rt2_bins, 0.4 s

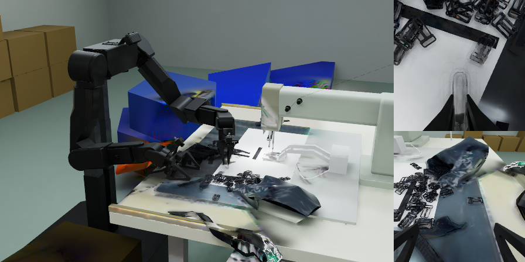R 449 -239 64, 93 -1 -36, 0 -100 1, 99. L 515 -16 23, 16 -38 -91, -91 -41 1, 16. Camera 985 -1670 787, -32 88 -34, 94 34 0

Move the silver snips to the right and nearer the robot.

0 128 128 128 128 128 128 2 128 128 120 128 127 128 227
